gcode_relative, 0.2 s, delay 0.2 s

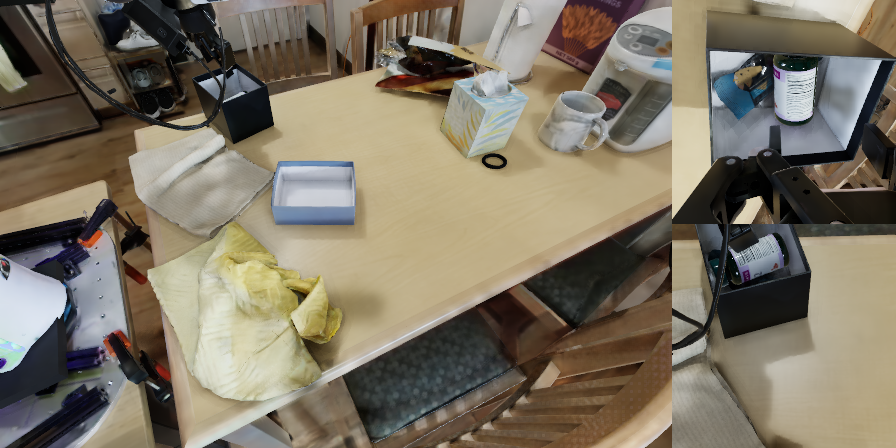R 469 343 150, 17 30 -94, -34 91 23, 62. Camera 344 -431 506, 29 54 -79, 87 -49 -1

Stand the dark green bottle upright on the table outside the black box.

G91 G1 X0.4 Y6.7 Z-24.8 A-0.5 B0.4 C0.2 S62.7
